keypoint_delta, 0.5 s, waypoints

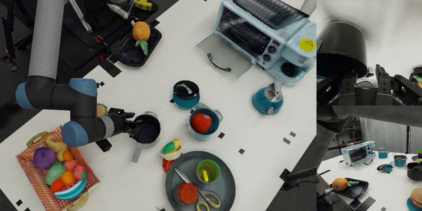R -91 878 392, 52 71 48, -68 0 73, 33. Camera 971, 0 89 46, 100 0 0

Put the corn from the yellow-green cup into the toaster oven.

R549419525480533386488554424
